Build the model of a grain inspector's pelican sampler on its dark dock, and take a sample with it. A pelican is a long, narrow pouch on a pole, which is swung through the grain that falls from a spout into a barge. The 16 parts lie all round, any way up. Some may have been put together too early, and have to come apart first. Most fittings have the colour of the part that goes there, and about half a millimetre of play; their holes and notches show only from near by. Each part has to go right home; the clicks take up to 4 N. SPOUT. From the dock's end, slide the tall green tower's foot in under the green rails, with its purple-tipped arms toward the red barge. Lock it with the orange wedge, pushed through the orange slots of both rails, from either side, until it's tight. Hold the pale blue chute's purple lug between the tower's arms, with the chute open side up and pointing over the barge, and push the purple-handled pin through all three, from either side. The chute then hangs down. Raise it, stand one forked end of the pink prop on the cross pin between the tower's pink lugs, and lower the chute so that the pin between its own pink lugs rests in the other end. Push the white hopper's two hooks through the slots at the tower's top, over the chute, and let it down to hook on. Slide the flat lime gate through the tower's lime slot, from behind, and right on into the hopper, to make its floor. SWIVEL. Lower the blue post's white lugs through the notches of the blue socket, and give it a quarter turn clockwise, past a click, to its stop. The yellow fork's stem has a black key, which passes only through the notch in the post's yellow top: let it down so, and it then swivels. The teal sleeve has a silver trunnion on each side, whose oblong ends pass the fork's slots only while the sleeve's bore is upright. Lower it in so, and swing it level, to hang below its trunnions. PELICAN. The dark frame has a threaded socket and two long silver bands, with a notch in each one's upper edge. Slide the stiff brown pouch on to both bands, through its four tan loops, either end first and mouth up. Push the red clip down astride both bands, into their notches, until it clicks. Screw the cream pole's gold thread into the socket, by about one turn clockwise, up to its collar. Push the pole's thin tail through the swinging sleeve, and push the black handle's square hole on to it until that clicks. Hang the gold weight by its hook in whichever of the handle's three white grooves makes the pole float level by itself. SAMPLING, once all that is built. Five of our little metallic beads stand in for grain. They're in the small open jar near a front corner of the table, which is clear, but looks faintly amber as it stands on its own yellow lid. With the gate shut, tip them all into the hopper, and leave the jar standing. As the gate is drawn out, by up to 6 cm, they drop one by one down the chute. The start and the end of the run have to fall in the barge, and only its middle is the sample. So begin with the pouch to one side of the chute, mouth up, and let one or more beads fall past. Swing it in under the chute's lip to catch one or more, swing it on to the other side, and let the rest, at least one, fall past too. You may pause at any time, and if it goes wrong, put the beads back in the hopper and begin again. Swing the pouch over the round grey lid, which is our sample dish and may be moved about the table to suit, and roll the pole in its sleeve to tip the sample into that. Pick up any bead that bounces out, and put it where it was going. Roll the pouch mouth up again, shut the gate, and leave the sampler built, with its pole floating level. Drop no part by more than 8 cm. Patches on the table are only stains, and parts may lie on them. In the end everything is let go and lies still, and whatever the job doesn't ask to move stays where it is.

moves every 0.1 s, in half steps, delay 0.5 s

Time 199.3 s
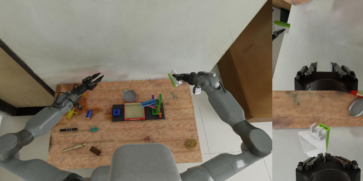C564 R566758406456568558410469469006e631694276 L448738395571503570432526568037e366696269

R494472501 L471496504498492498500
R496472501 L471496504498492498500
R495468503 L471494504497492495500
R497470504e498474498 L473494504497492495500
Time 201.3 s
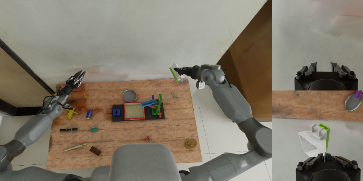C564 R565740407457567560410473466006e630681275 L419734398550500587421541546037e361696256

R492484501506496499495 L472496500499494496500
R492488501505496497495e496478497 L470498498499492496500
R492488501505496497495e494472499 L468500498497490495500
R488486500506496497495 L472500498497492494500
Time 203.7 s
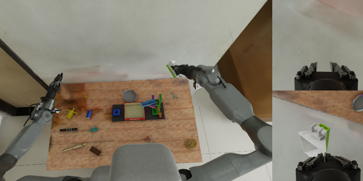C564 R559733407459562567413495452006e628668274 L384735393518500598423562514037e359696241

R490490499505496497495 L475506491499494496500
R492490499505496497495 L473508488497492494500
R488490498506494497495 L471510488497492492500
R486490496506494499495 L475508489497492492500
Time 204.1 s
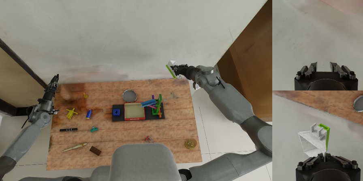C564 R558733407460562568413498450006e627667274 L378736391512501599425566509037e358696238

R486490496504496499495 L473510488497492494500
R488490496505496497495 L473508488499492494500
R490488497506494497495 L473508488499492494500
R490490499504496499495 L483508492499496496500
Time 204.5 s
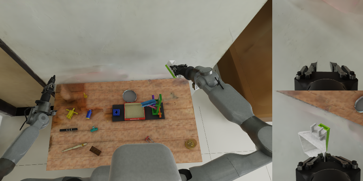C564 R557732407460561569415502448006e627666274 L373737389508502600428569504037e358696236

R490490497504496499495e498492498 L483510490497494494500
R488490496505496497495 L480514487497492492500
R487490494506494497495 L476514485497492492500
R486488496506494497495 L478516485497494492500
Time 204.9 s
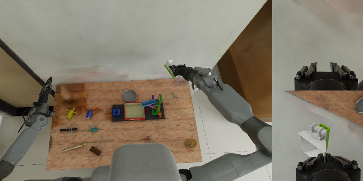C564 R555731406459560569416506445006e627666273 L367738387502503600431573499037e358696234

R489492494505496497495 L478514485497494492500
R489490494504494499495 L478516485497492494500
R486490496506494499495 L478516487497492494500
R488490496506496497495 L480516485497494492500
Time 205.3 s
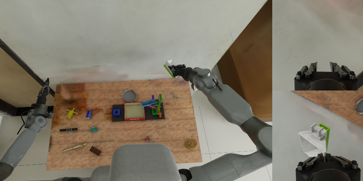C564 R554731405459559570418509444006e627665273 L363739385497504600435576495037e358696232

R489490494505496497495 L478516483497494492500
R487490494505494497495 L480518483497492492500
R487490494506494497495 L482518483495492491500
R485490492506494499495 L482518483495494491500
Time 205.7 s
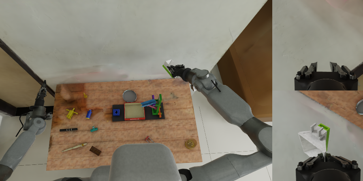C564 R552730405457557570420513441006e627665273 L358741382492506600440579491037e358696230

R487490492504494499495 L478516483497494490500
R491490495505496497495 L482514485499494492500
R489490494506494497495 L484518484497494492500
R485490494506494497495 L484520482497492492500
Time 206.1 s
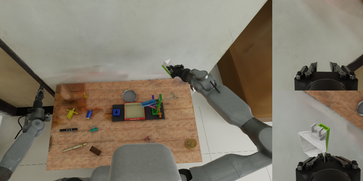C564 R550729404457556571422517439006e627665272 L354744379487508599446583486037e359696228

R487492492504494499495 L484520482497492490500
R485490492505494497495 L484522482497494490500
R487490492506494497495 L482520481497494490500
R485490492506494497495 L482522481495492489500
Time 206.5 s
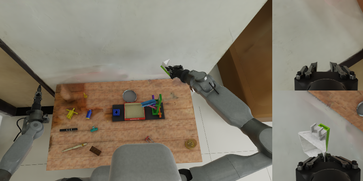C564 R548729403456555571425520437006e628665272 L350747376483511598452586483037e359695226

R491492495504496499495 L490516486497496494500
R489492494504494499495 L494516487499496494500
R487492492504494499495 L490520483497494490500
R485492490505494497495 L489524480495494489500
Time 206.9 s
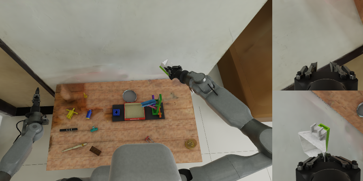C564 R546728401455554571428524435006e628665271 L346750372479513597459589479037e359695224

R485490490506492497495 L489522480497494490500
R485490490506492497495 L489524480497492490500
R487492490504494499495 L491524481497494490500
R485492488504494499495 L493524481497494490500
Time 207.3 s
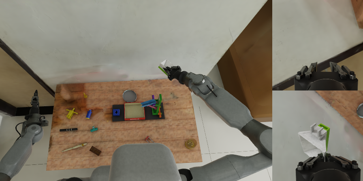C564 R544728400454553571430528434006e628665271 L343753370476516596466591476037e359695222

R484492488506492497495 L493524481498494488500
R484492488506492497495 L494524481498494488500
R484492488505492497495 L494524481498494488500
R484492488505492497495 L496526481498494488500
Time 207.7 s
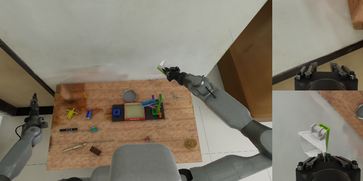C564 R542727399452552570434532432006e628665270 L341757366472519594474593473037e359695221

R485492488504494499495 L496524483497494490500e502508488
R485494488504494499495 L498524482497496490500e502508488
R486492486506492497495 L500522482498494488500
R484492486506492497495 L500524482498494488500
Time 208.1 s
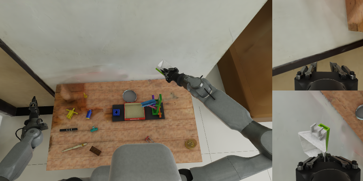C564 R540727397450551570438536430006e628665270 L339761362469523592484594471037e360695219

R482494485504492499495 L502526482498494488500
R484494486505492497495 L498526482498494486500
R487494488505494497495 L502520486499496490500
R486492486504494499495 L502520486499496490500
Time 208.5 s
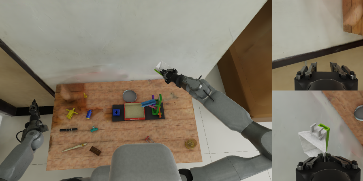C564 R538727395449551569442539429006e629665269 L338766358467527591493595469037e360696218

R484494486504492499495 L506524485498496488500
R484494484505492497495 L506524483498496486500
R484494484505492497495 L508524485500496486500
R482494481506490497495 L506524485500494486500
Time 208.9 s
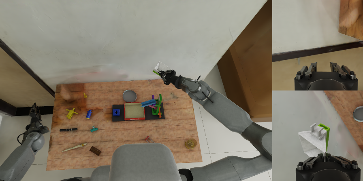C564 R535726392447550568447543427006e629665269 L338771355466531589503595468037e360696216

R487494488504494499495 L506518489499496492500
R490496486502494498495 L509516491499498492500
R486494484504492499495 L512522489498496488500
R484494482505492497495 L512524485498496486500
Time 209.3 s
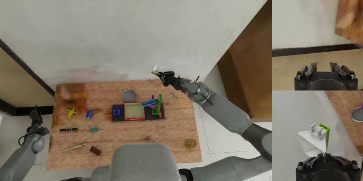C564 R533726390445549567451546426006e629665268 L339775351466535587513594467037e360696216

R484496482505492497495 L514522488500496486500
R484496482505490497495 L512524485500496486500
R488496486504494499495 L511518491499498490500
R488496486504494499495 L513516492499498490500
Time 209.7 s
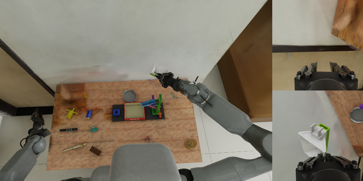C564 R531726387443549566455549425006e629665267 L340780349466538586521592467037e360696215

R486496482504492499495 L515518492500498486500
R485496480505492497495 L519522491500496486500
R485496480505492497495 L518522488500496486500
R485496480505490497495 L522522489500498486500
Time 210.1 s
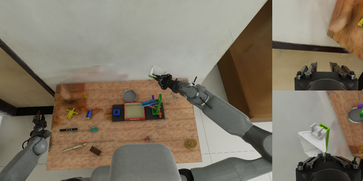C564 R528727384441549564461552424006e630665267 L342784346467542584531589468037e360696215

R490496486502492498495 L515514494499498490500
R490496486502494498495 L515514494499498490500
R486496482504492499495 L521516495500498486500
R485498478504492499495 L523520493500498484500
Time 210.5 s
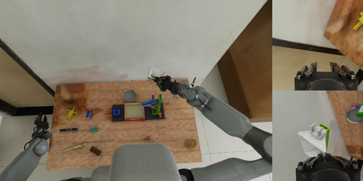C564 R526727381439548563465555424006e630666266 L345788344469545584540586469037e360696215

R487500478505492497495 L523518493500498486500
R485498478505490497495 L523518493500498486500
R488496484502492498495 L521514497501498490500
R490496485502494498495 L520512499501498490500
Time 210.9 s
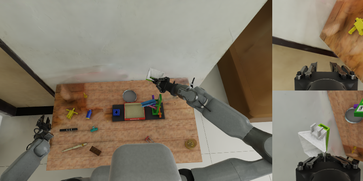C564 R524727379437549561470557424006e630666265 L348792342471548583548582469037e360696215

R489498480505492497495 L527514498500500486500
R485498476505492497495 L529514498500500486500
R487500478504492499495 L529514498502498486500
R487498478504490499495 L531514498502498486500
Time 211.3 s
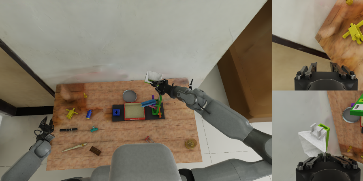C564 R522728375435549558476560423006e631666264 L352795340474551582557577471037e360696215

R490500483502492498495 L525512497500500488500
R490498483502494498495 L524510499499500490500
R489500480503492496495 L526510500502498488500
R487500476503492496495 L532512500502500486500
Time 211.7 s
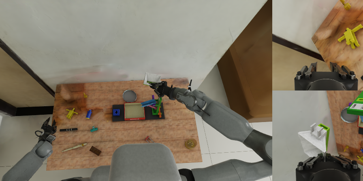C564 R520728371434549557481562424006e631667264 L356798340477553582564572472037e360696216

R489500478504492499495 L530512500502500486500
R487500476504492499495 L530512500502500486500
R491500481502492498495 L528510500500500488500
R489502480503492496495 L528508500500500488500
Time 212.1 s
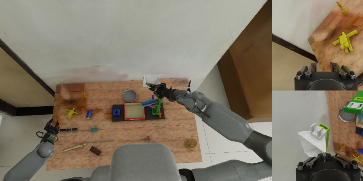C564 R519729368432549554486564424006e632667263 L361801339481554582570566473037e360696217

R491506481503492496495 L532506502502500486500
R489508478502492498495 L532508502502500486500
R489508478502492498495 L532508502502500488500
R491510479502492498495 L532506502502500488500
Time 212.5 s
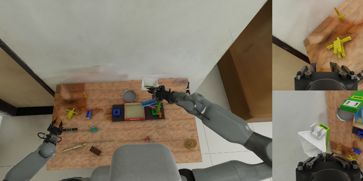C564 R517730364430550551491565425006e632668262 L367803339485555582577559474037e360696219

R491510479502492498495 L532508500502500486500
R492516483502494498495 L530506500502500486500
R492520487 L530506500502500488500
R494522487500496498495 L532504502502500488500
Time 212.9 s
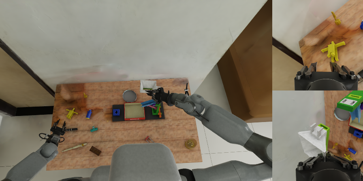C564 R515732361429550549496567426006e632668262 L372804339490555583582552476037e359696221

R494522487 L534504501500500486500
R493522489502496498495 L534504501502500486500
R492522487 L534504503502502488500
R493514489 L522504501499502492500
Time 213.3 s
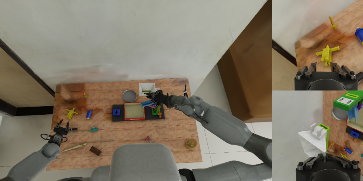C564 R514734358428551547500568427006e633669261 L377805339494555584586545477037e359696223

R495514493 L522500501501500492500
R498518498 L528498504503500490500
R499524496 L534500503502502488500
R499524496500498500495 L532500502502502488500
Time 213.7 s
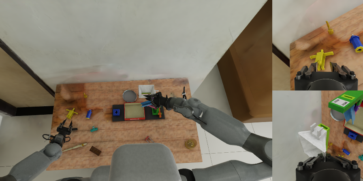C564 R513738357427551546502569428006e632669263 L384805340498554584590537478037e359696226

R498522498 L532498504502502488500
R498522498 L534500503502500488500
R498518498 L526500502501500490500
R498518498 L528502502501502490500
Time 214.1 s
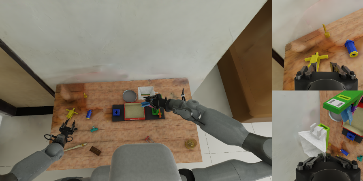C564 R513742355427551546503569428006e632670264 L389805340503553585593531478037e359696228

R500518500 L528500504502502488500
R500522498 L532500504502502488500
R500522498 L528500502502500488500
R498520498 L528500502501500490500
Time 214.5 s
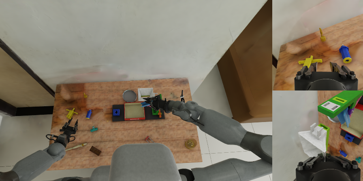C564 R513747355427551545503569428006e632670266 L395805341507551586595523479037e358696231

R498516498 L528500502501502490500
R498516498 L526500504501502490500
R500512500 L518502500501500494500
R502508500 L514506500501500496500
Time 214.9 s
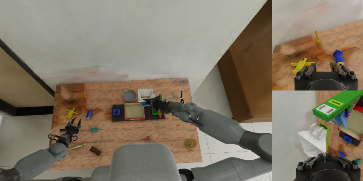C564 R513751355427551545503569428006e631670267 L400804342511549586596516478037e358696234

R502504500 L516510500501500494500
R504502501 L514512502
R504502501 L510512499501502496500
R504502501 L510510499
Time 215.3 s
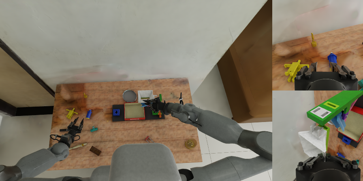C564 R513754355427551545503569428006e631670269 L405804343515547587597509478037e358696238

R502500498 L508510499501500496500
R502500498 L508508501
R502500500 L506508501500500498500e504498527
R502500500e496490501 L508508501501500496500e504498527
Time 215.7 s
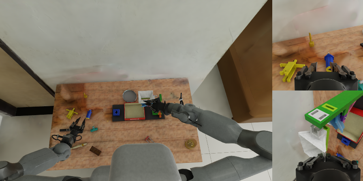C564 R513755355427551545504569428006e631671269 L408805344516546587597506479037e359696242

R504500501e496490501 L508506503
R504498501 L506506503500502498500
R502496502 L508506501501502496500
R502498502 L508508501
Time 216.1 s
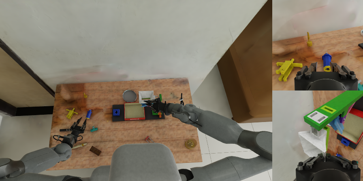C564 R514756355427551545503569428006e631671269 L410807343518545588598504479037e359697246

L508508501502500498500
R502498500 L508506503503500496500
R502498500 L506504503
L504502503
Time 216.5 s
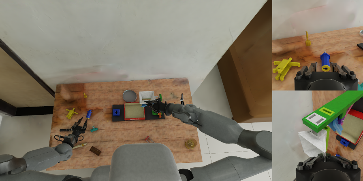C564 R515757355427552545504569427006e630670269 L411808344519544588598502478037e360697250

R500496502e496492501
R500496502e496492501
R500494502
R498496502
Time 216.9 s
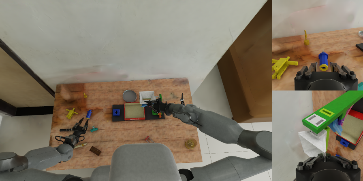C564 R515757355427551545504569427006e631670269 L413809344520543588598500478037e360698252

hold
hold
hold
hold
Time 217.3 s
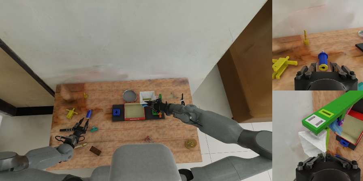C564 R516757355427551545504569428006e630670269 L413809344520543588598499478037e361698253

hold
R506500499496500499495
R510500499494500499495
R512500502496502497495
R510500501
R506500499
R504500499
R506500499
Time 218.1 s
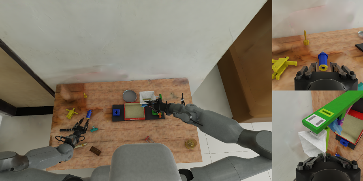C564 R516757355427552544504568426006e630669269 L413809344520543588598499478037e361698253

R508500499
R508500501
R506500501
hold
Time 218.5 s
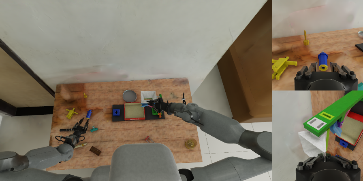C564 R518757355428553544504567426006e631669268 L413809344520543588598499478037e361698253

hold
hold
hold
R504500499
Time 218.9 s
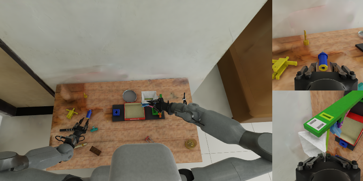C564 R519757355428553544503567426006e631670267 L413809344520543588598499478037e361698253

R508500499
R510500501
R510500501
R510500501
R510500501
R508500501
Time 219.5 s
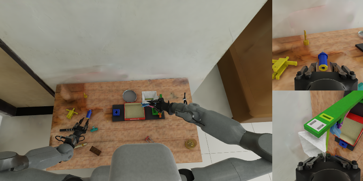C564 R519757355428553544504567426006e632670266 L413809344520543588598499478037e361698253

hold
hold
hold
hold
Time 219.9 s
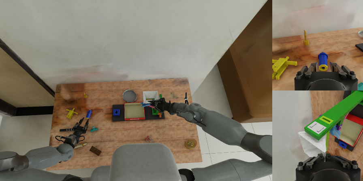C564 R521757355428553544504567426006e632671265 L413809344520543588598499478037e361698253

R500502500
R500506500498500502495
R500508500
R502510500
R500506500
R500502500
hold
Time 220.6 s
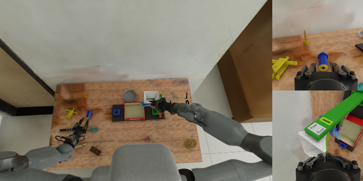C564 R522757355428553544504567426006e633671264 L413809344520543588598499478037e361698253

hold
R498506500
R498510500
R498508498
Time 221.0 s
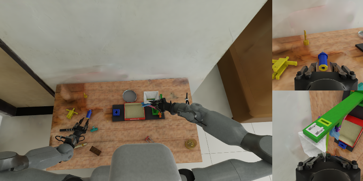C564 R522758355427553544503566425006e633672264 L413809344520543588598499478037e361698253

hold
hold
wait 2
R500504500
R500504500
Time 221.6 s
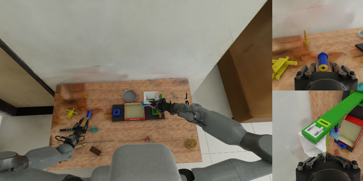C564 R522759355427553544503566425006e632671265 L413809344520543588598499478037e361698253

R500504498
R502504498
R502504498
hold
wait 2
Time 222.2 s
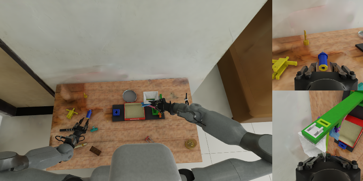C564 R522759355427553544503566425006e632672265 L413809344520543588598499478037e361698253

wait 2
R502502498502500500514
R504500499502500500508
R502500500500500502505
R498494502
R500494502
R499494504
R499494504
R498496502
R498496502
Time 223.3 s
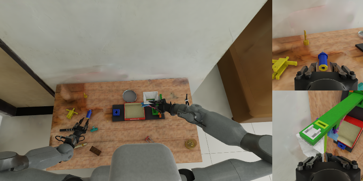C564 R522760355427553544503566425013e633672265 L413809344520543588598499478037e361698253

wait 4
R515490492497498495500
R529480482491494493500
R541466479491494493500
R547462478493494495500
R552454477493494495500
R554446475493494495500e519544436
R528412488496498499500
